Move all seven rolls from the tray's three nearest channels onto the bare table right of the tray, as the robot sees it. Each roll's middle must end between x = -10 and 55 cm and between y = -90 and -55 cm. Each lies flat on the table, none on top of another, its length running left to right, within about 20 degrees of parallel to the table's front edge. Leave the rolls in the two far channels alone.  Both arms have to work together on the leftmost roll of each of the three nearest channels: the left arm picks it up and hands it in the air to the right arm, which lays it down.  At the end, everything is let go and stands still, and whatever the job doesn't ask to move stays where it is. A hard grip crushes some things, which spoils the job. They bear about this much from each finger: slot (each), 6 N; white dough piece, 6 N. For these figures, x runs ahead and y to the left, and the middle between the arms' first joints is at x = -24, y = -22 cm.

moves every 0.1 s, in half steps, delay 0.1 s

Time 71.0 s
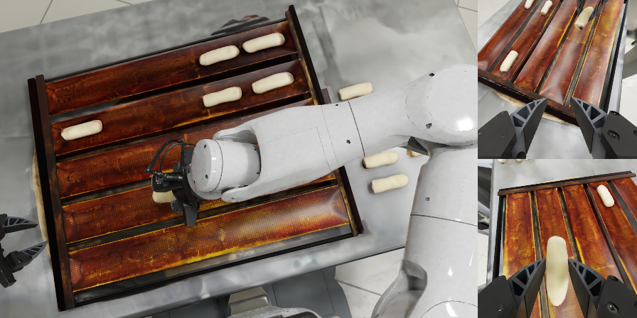C576 R472704282453588498495500600033e575621293 L403698261543585531559500419049e396603174

R633484519
R633488519500498500500
R633492517500498500500e622486411
R633496519500498500500e613498399
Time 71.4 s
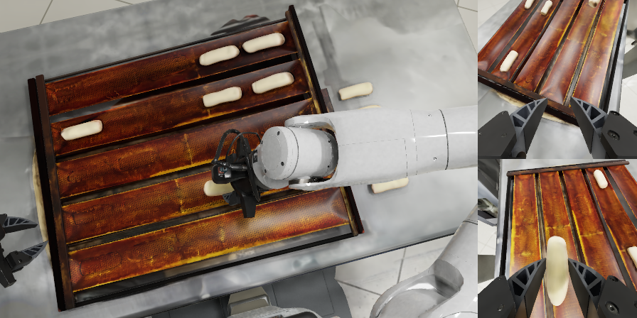C576 R498701285453588496491500600033e601617281 L403698261543585531559500419049e396603174

R633498519
R631500516498500499500
R629498515
R628498519499500502500
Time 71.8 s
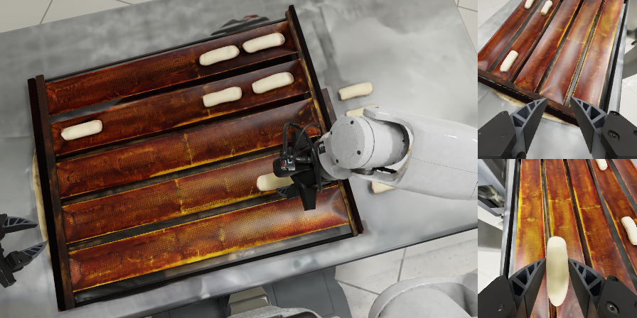C576 R525700287455589494487500599033e621622258 L403698261543585531559500419049e396603174

R628500521
R628500521499502502500
R628498521501502503500
R631498522501502503500
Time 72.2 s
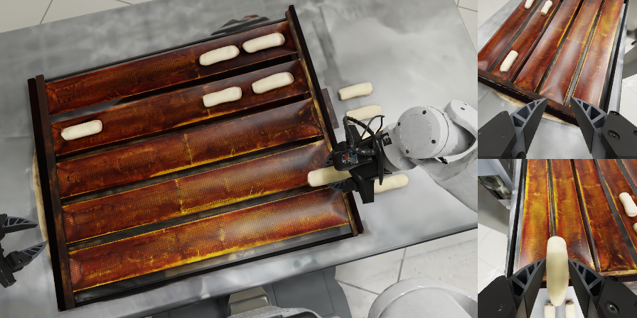C576 R551700290455589492484500599033e629638235 L403698261543585531559500419049e396603174

R634500519499502502500
R634502521500500500500e502492461
R634502519e505478477
R636500515499500497500
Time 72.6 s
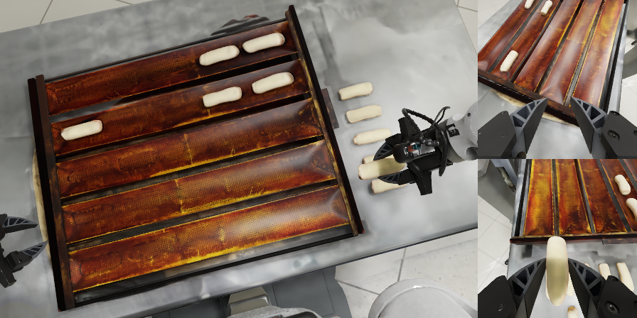C576 R578700294454588491481500598033e629641224 L403698261543585531559500419049e396603174

R635500517
R633510517500500500500
R634518515499498497500
R614552511
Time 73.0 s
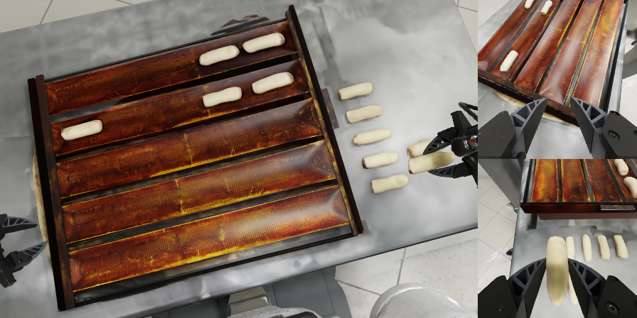C576 R604701297454588491478499598033e630635225 L403698261543585531559500419049e396603174

R595582511498500499500
R558608501
R530616499
R511594493
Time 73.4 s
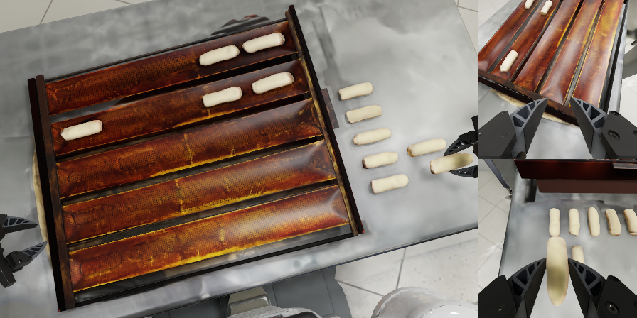C576 R620718300454588491478498597033e630631234 L403698261543585531559500419049e396603174

R507568492
R503546497
R504536495
R503520497499500497518
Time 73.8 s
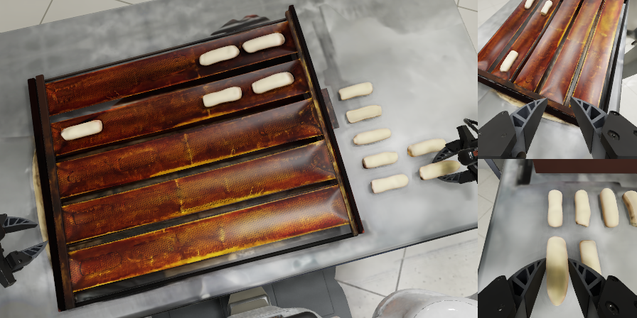C576 R620731299454588490478500597033e629631241 L403698261543585531559500419049e396603174

R503508497499500497518
R503502499500500500511
hold
hold
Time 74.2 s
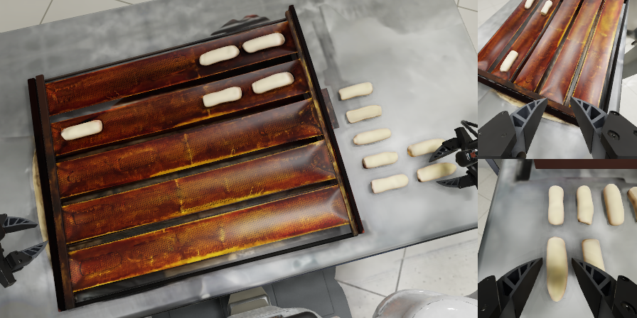C576 R620733299455589489477500597050e628631242 L403698261543585531559500419049e396603174

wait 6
R500484500
R500468500
R492436500
R485412495
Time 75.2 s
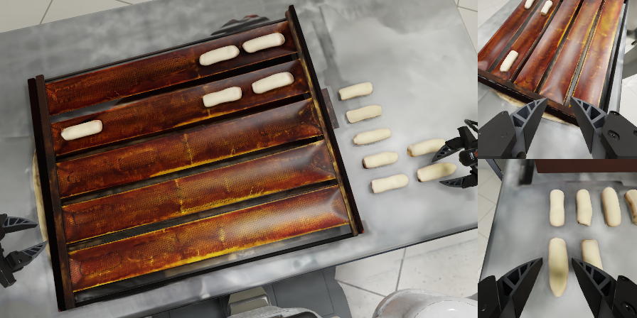C576 R621728298455589488478501597050e629631239 L403698261543585531559500419049e396603174

R475404492
R468408488
R473430487
R480452492e502484473
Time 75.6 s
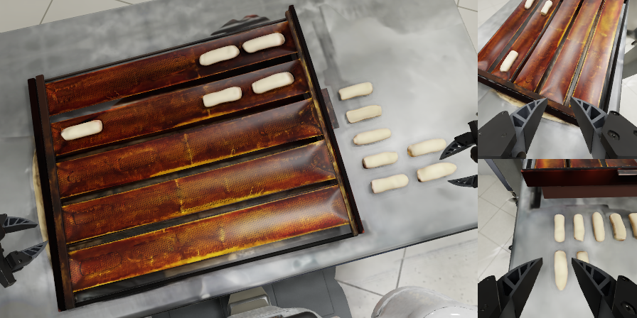C576 R616711295455588489478501598050e630632228 L403698261543585531559500419049e396603174

R491478495e502482488
R499492497
hold
hold
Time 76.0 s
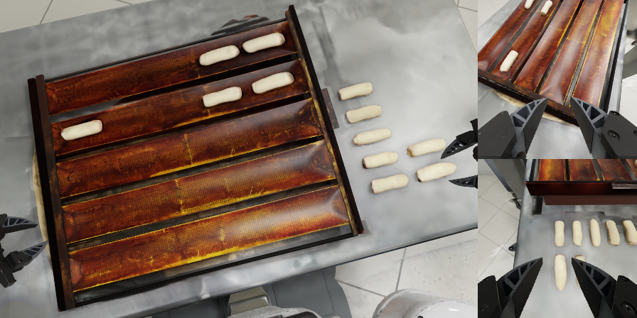C576 R614707294455589489478500597050e631630225 L403698261543585531559500419049e396603174

hold
hold
hold
hold
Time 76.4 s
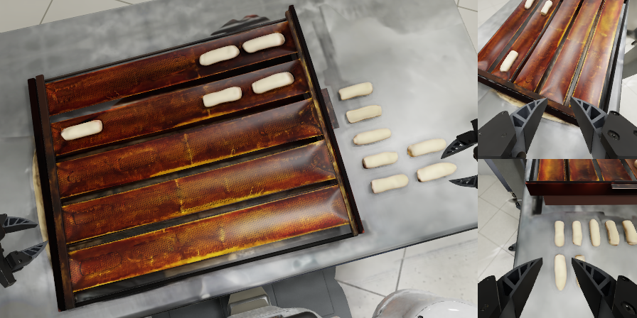C576 R614707294455589490478500597050e631630225 L403698261543585531559500419049e396603174

hold
hold
hold
hold
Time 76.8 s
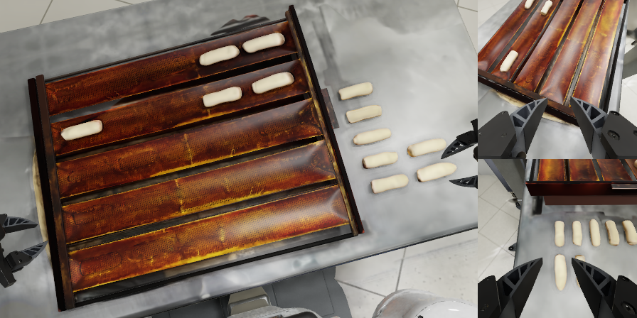C576 R614707294455589490478500597050e631630225 L403698261543585531559500419049e396603174

hold
hold
hold
hold
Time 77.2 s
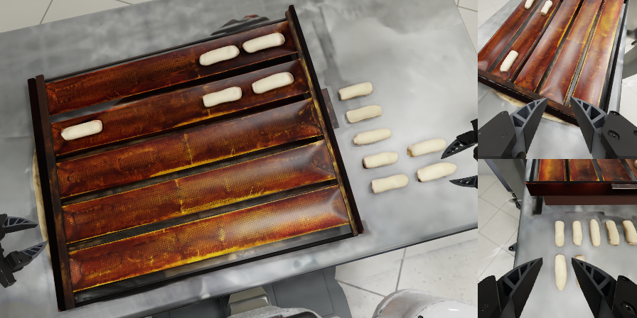C576 R614707294455589490478500597050e631630225 L403698261543585531559500419049e396603174

done
